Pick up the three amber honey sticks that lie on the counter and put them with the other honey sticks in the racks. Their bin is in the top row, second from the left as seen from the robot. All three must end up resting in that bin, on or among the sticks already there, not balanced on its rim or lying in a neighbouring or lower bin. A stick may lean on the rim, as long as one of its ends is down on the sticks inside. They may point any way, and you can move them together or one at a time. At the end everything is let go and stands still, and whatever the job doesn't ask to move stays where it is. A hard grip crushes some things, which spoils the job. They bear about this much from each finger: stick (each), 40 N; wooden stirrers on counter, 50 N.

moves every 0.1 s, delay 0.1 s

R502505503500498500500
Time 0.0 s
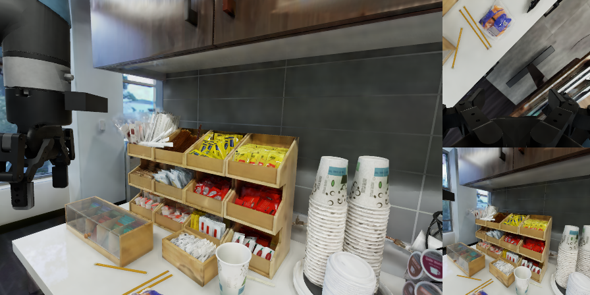C509 R432537331497600498519499402085

R503510507501497499500
R507524516501493498493
R510534523502490497493
R515548533502485496486
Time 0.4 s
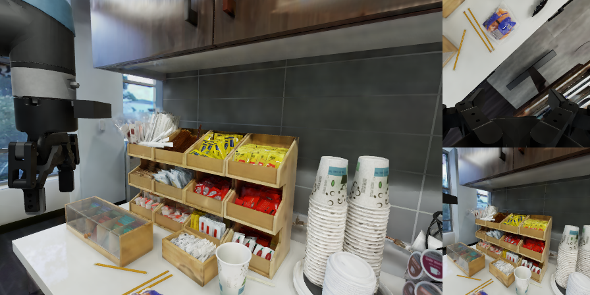C509 R435545337500600500528500404078

R517555538503482495493
R518561542503480495485
R518562541503480495492
R517561541503481495485
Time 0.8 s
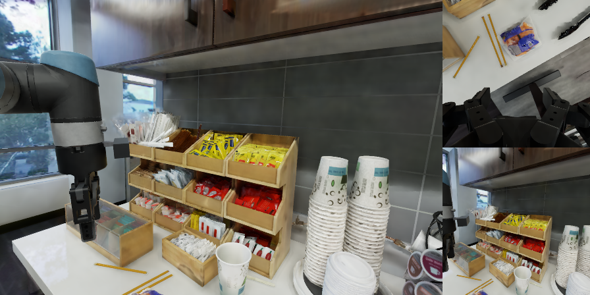C509 R443566352507600505550501413063

R517561540503481495492
R514554536503484495488
R512548531502486496494
R507533520501490498494
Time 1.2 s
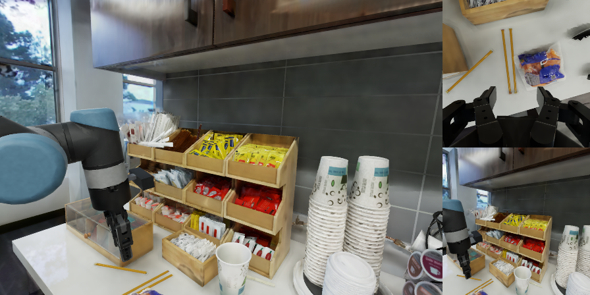C509 R449582364512599511564500424051

R504523513500493499500
R500511505500497500500
R498506502
R498503499
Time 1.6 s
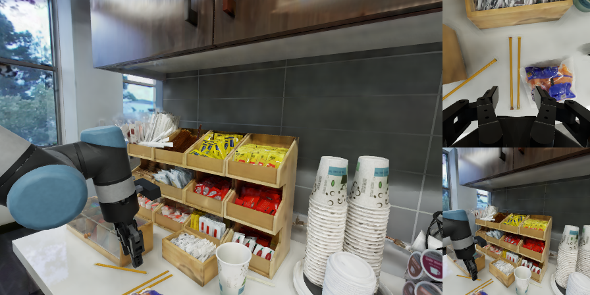C509 R450587368513598512569500427050

R498503498
R498502498
R498502498
hold
hold
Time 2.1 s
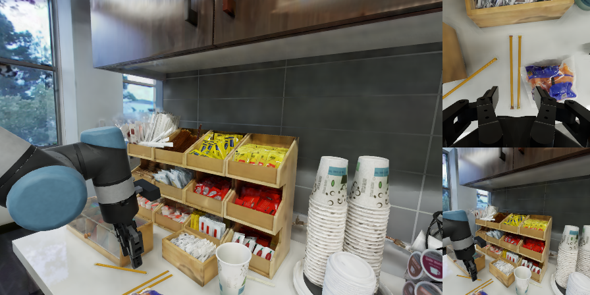C509 R450588367512599512569500428050

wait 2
R503504503
R506508507
R514519516500500500491
R520526522500500500491
R521534524500500500488
R519536521
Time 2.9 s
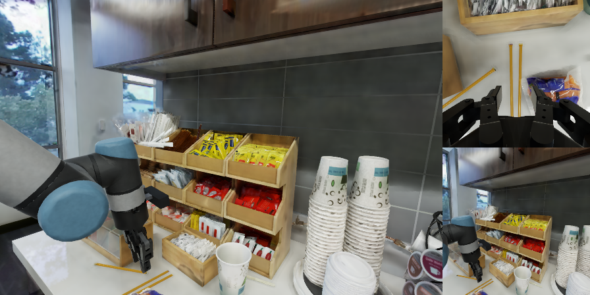C509 R456597374512599512569500428041

R512534514
R508530509
R503520504
R501514503
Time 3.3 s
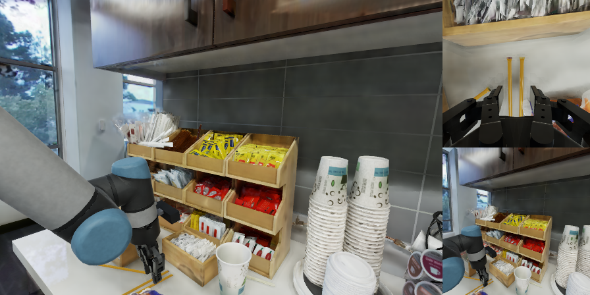C509 R459608377512599512569500428037

R500507502
R499504501
R499502501
hold
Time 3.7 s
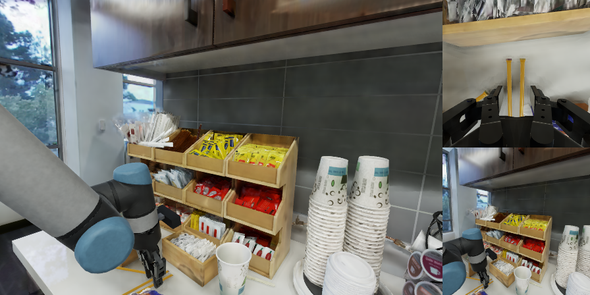C509 R459609377512599512569500428037

hold
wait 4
R500500500500500500463
R500500500500500500463
R500500500500500500464
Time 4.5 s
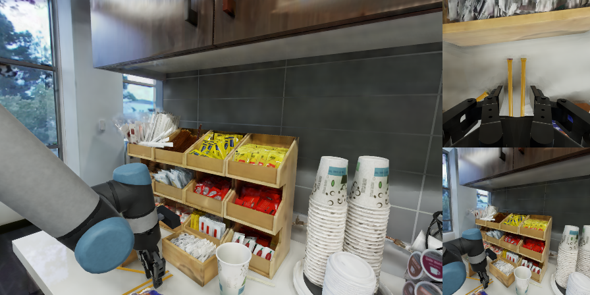C509 R459609378512599512569500428022

R500500500500500500479
R500500500500500500490
R500500500500500500490
R500500500500500500489
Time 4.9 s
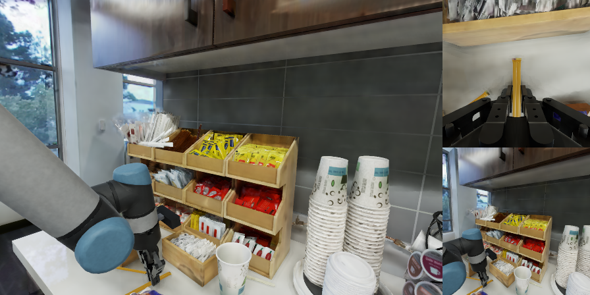C509 R459609378512599512569500428011

hold
hold
hold
hold
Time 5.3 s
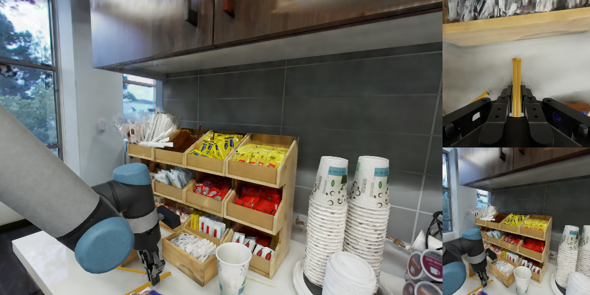C509 R459609378512599512569500428011

hold
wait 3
R500494500501499499490
R500488500
R500472500504498498490
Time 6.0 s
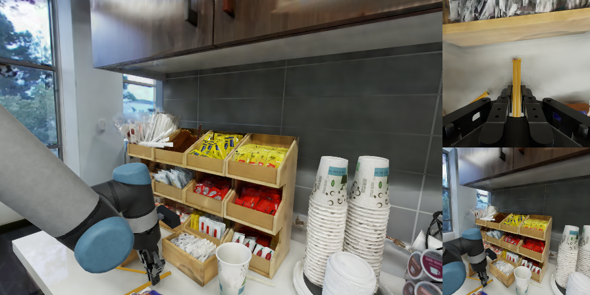C509 R459608378513598513570500428011

R501461500505497497490
R501444500508496496490
R501436500508495496490
R499429502510494495490
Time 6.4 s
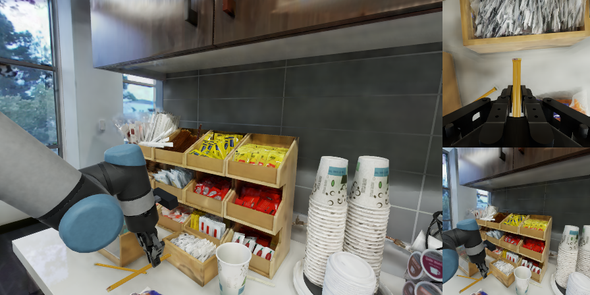C509 R459587378516596523574503432011

R498429504510494494490
R496430511513493493490
R494430516514492493490
R491433525517489491490
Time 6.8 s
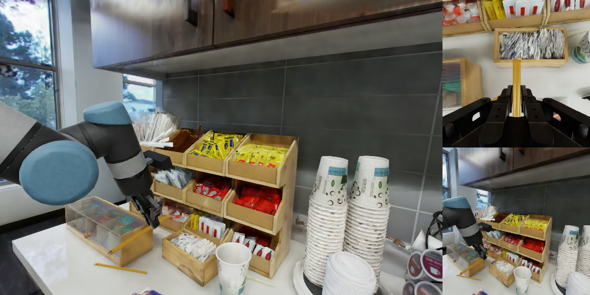C509 R458566382521591537579507439011

R489434530519489490490
R486437536521488489490
R484437538521488489490
R483438539521487488490
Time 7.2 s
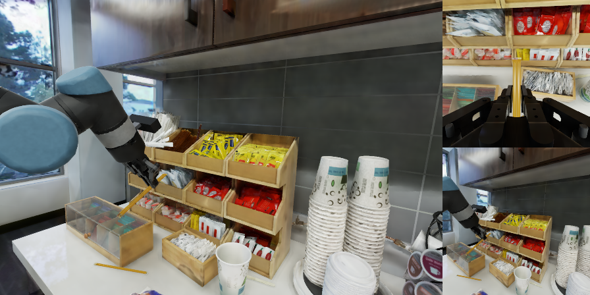C509 R453543394524575561588509453011

R483438539521487488490
R485446534518489490490
R487454529515490492490
R491470519510494495490
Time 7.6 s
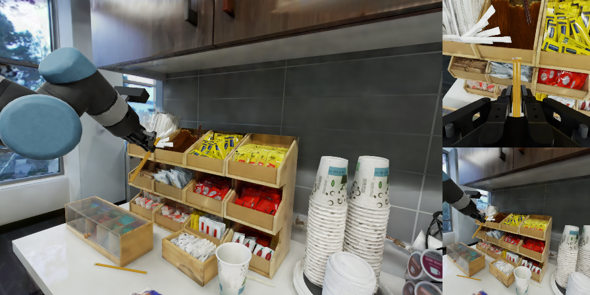C509 R448523407523556580595507468011

R494479513507496496490
R497491506503498498490
R499495503
hold
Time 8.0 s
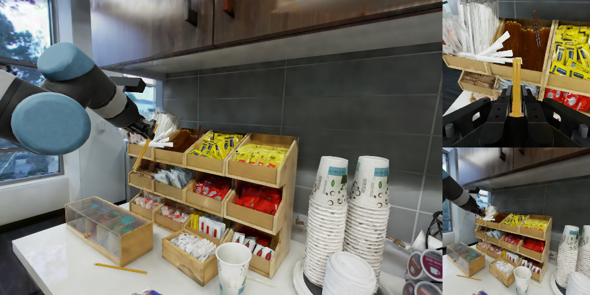C509 R446518411521550584596505473011

hold
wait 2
R503497503502500500490
R506494507503501499490
R513484519508501498490
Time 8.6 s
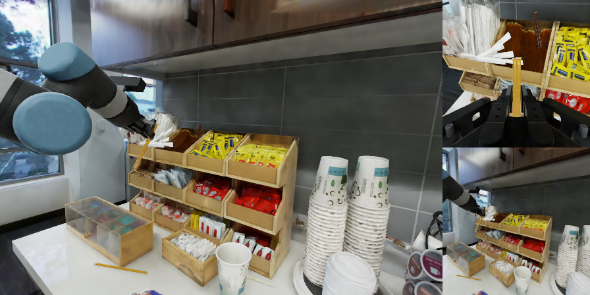C509 R447517412521548585596505473011

R517477527511501496490
R522470536515501495490
R524468539515501495490
R525470542514500496490
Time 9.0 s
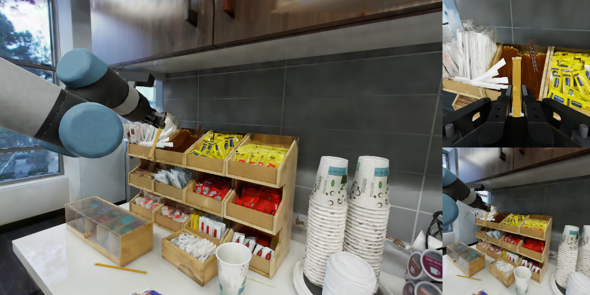C509 R455507423525533591596504472011

R524474542512499497490
R522484542508498498490
R521490541506498500490
R518500538501497502490
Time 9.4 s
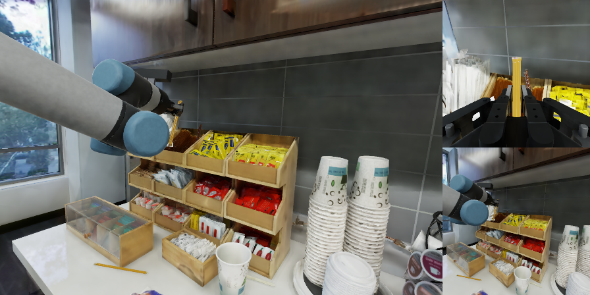C509 R464500438524521595596505474011

R516505536497497503490
R511513530492498504490
R508517525489499505490
R505521520486500506490
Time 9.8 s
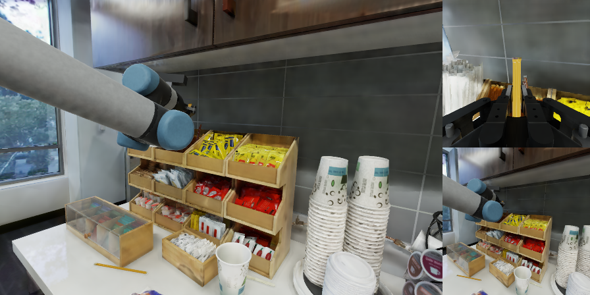C509 R469504450521531593597508476011

R505521518486499506490
R503521517486500505490
R503521515487500505490
R501519512490500504490
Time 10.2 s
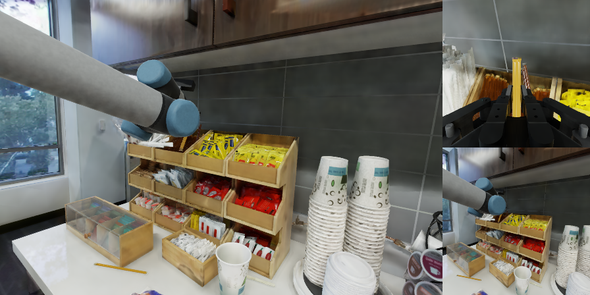C509 R470511456518547587596510474011

R501518509493500503490
R499515506495500502490
R499513504496500501490
R499508502
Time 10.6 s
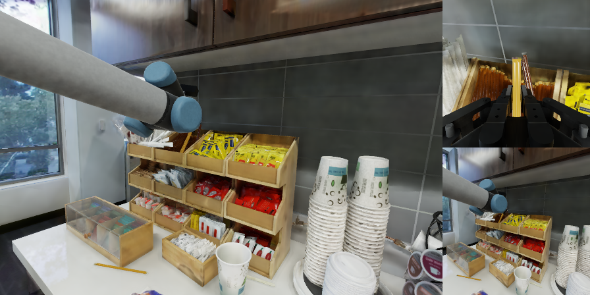C509 R471516458517553583596511474011

R499504501
R499502501
hold
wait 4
R500501500500500500515
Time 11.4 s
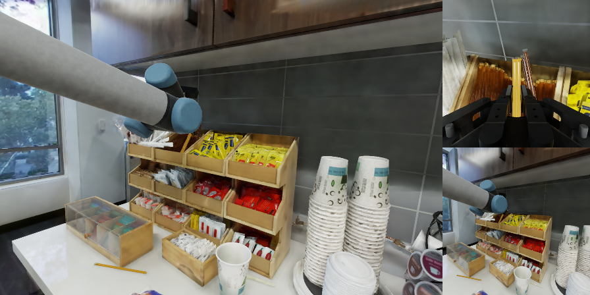C509 R471517458516554583596511474011

R500500500500500500515
R500500500500500500515
R500500500500500501507
hold
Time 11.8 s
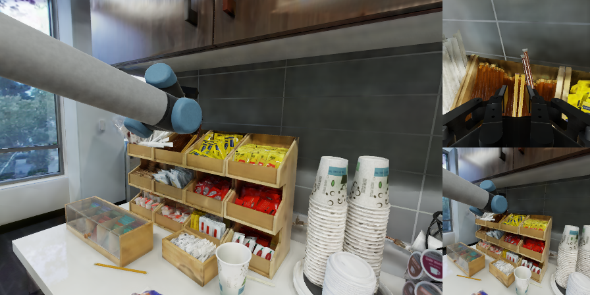C509 R470517458516554583596512474026

hold
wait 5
R499499495
R498497490
R493492475501500499500
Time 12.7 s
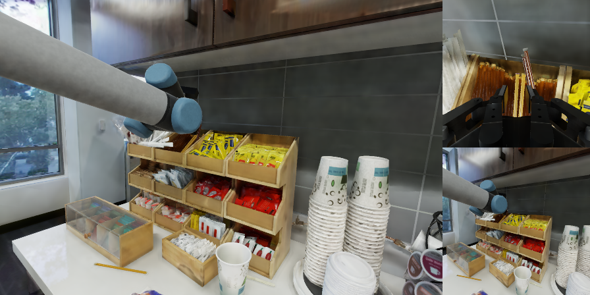C509 R470517456516554583596512474026

R490487465503500498500
R487484454504500498500
R486483452504500499500
R486483453503500499500
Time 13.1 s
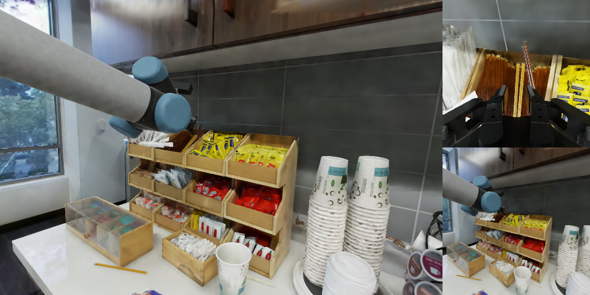C509 R465513441516551585596512474026

R487484456503501499500
R490487468
R493491477
R496494490
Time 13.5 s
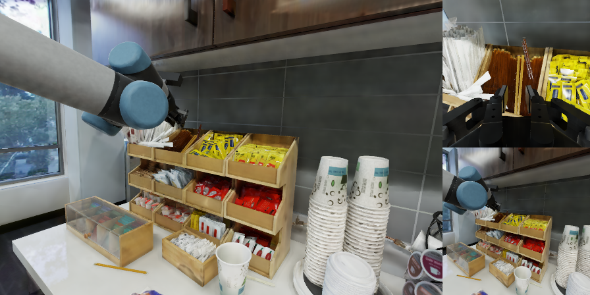C509 R462509431517549585596512474026

R498497494
R499498498
R499498498
R499497498
R499497499
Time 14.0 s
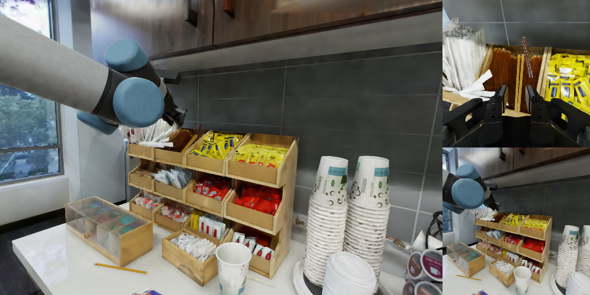C509 R462509430518549586596512474026

R499499499
hold
hold
hold
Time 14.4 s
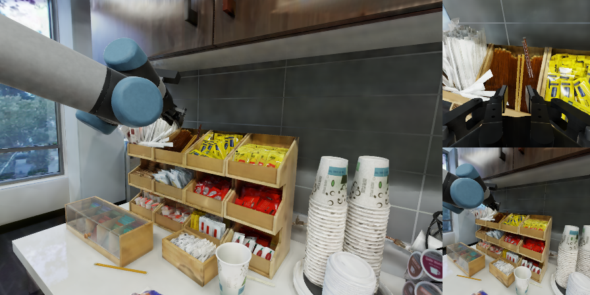C509 R462509429518549585596512473026

hold
R499502495499502500500
R497505490497505500500
R492513475493512501500
R487520464489517502500
R482530451485524505500
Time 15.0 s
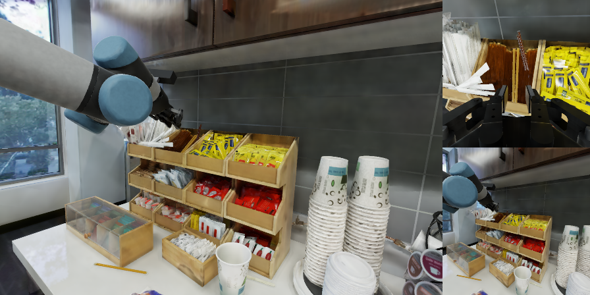C509 R460513422528555579591510461026

R481535446483527506500
R482543446483530509500
R485547451484530510500
R488552460486531513500
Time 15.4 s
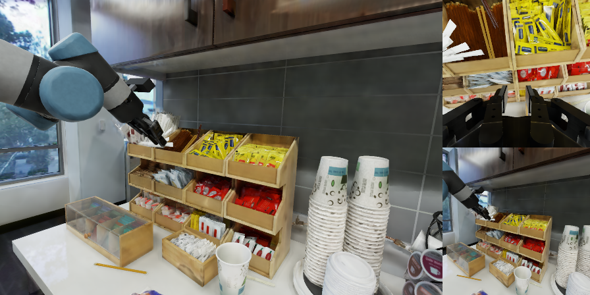C509 R454527403545573552570506429026

R491554466488530515500
R494558474491530517500
R497561478492530518500
R498563482493531519500
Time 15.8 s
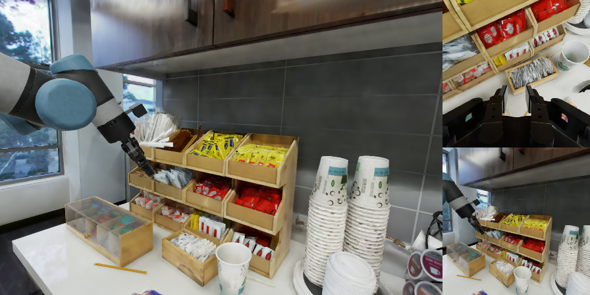C509 R452546391544587524537507407026

R499562484494531519500
R500562485494530519500
R501563485494530519500
R500562489495524515500
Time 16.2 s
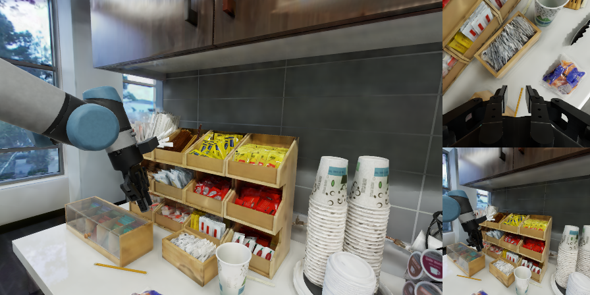C509 R452569385526596503499504400026

R499562493497518511500
R497556498498509505500
R496552500499504503500
R496538502
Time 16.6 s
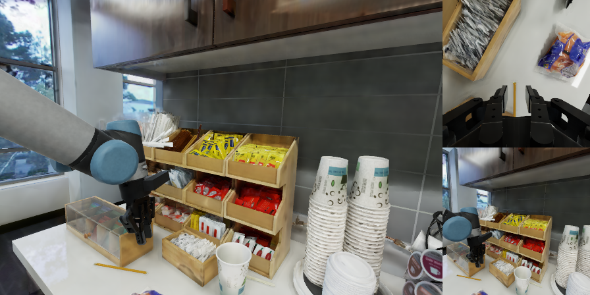C509 R451588384517598497482500402026

R497528501
R498514501
R498508500
R498504500
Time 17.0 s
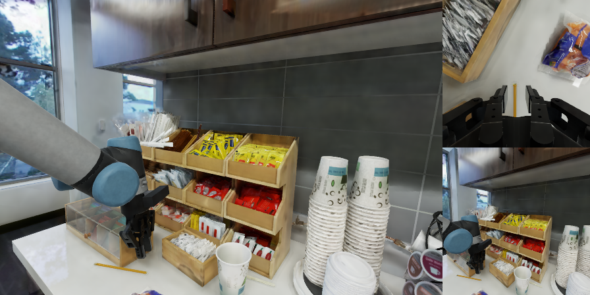C509 R451595384517599497482500402026

R498503500
R498503500
R499502500
hold
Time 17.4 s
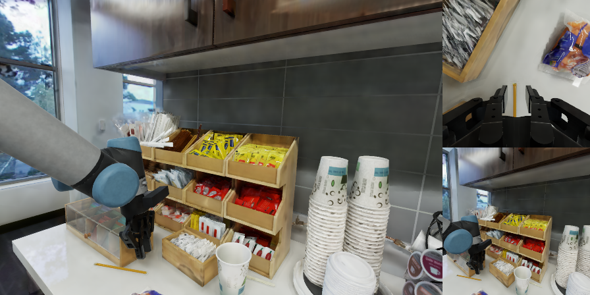C509 R451595384517599497482500402026

hold
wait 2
R499506500
R499511500
R498521501
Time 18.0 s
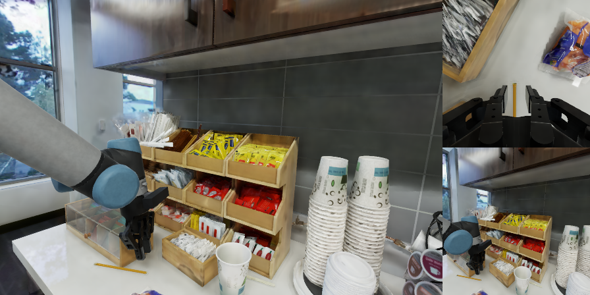C509 R450598384517599497482500402026

R497528501
R496529501
R497524501
R498515501
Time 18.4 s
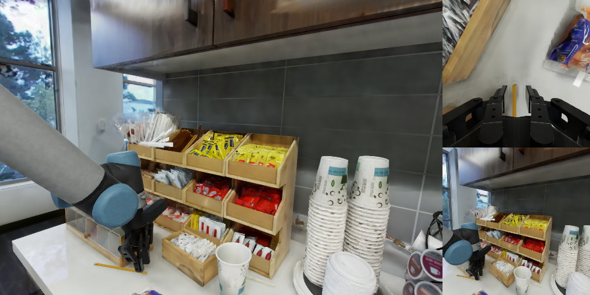C509 R449607384517599497482500402026

R499511500
R499505500
R500502500
hold
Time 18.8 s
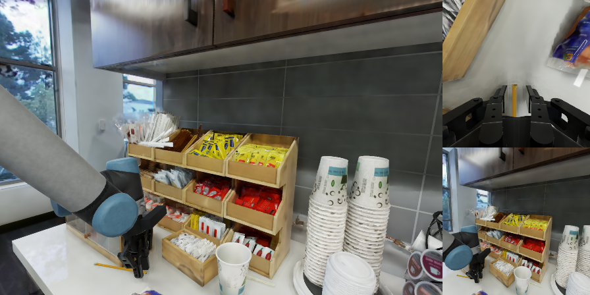C509 R449609385516599497482500402026

hold
hold
R501500500500500500474
R501500500500500500474
R500500500500500500475
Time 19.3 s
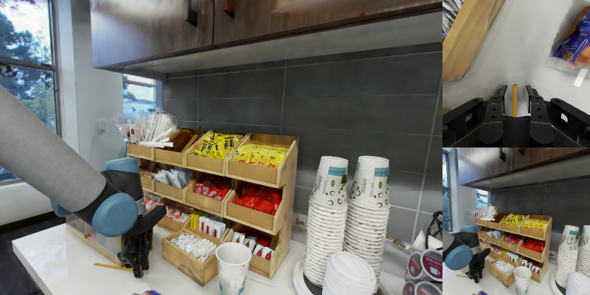C509 R449609385516599497482500402008

R500500500500500499490
R501500500500500499494
R500500500500500500494
R500500500500500500494
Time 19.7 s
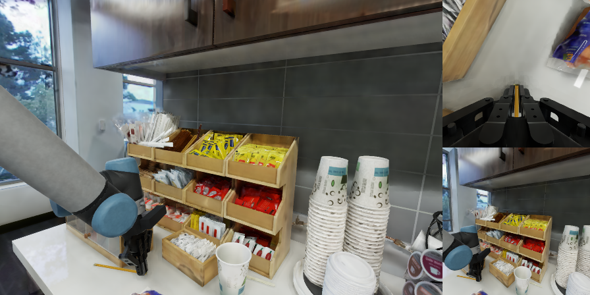C509 R449609385517598497482500402006

hold
hold
hold
hold
